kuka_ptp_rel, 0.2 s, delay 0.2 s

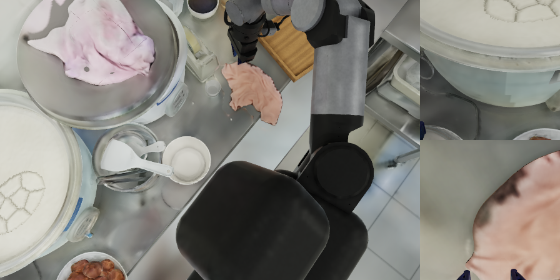R joints 80 -140 -42 -76 -139 42 17, 357 -471 57, 0 0 -100, -87 49 0, 30. L joints 45 67 59 -123 110 50 118, 346 404 300, 76 -33 -57, -41 -91 -2, 103. Camera 117 -4 1072, 14 -19 -97, -80 -60 0

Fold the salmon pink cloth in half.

R: PTP_REL {A1 2.45, A2 -1.40, A3 -1.07, A4 2.30, A5 -1.59, A6 -0.23, A7 -0.67}
R: GRIP(29.9)
